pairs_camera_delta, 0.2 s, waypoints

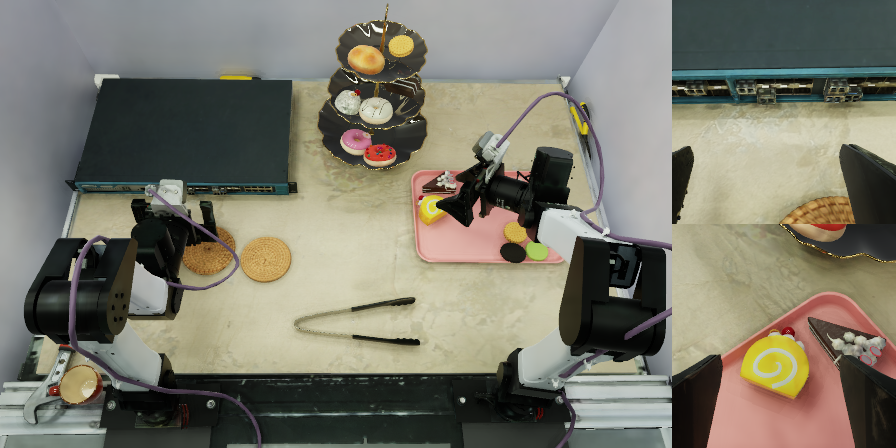R 226 -67 998, -77 -32 55, 58 -70 41, 72. L -302 -30 1032, 0 -75 66, 100 3 4, 88. Camera 954, 1 -47 -88

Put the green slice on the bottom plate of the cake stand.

R: position x=+0 y=+11 z=+10 rotation rx=+0.2 ry=+1.2 rz=+0.4 grip=+1 | L: position x=+0 y=+0 z=+0 rotation rx=+0.1 ry=+0.0 rz=+0.0
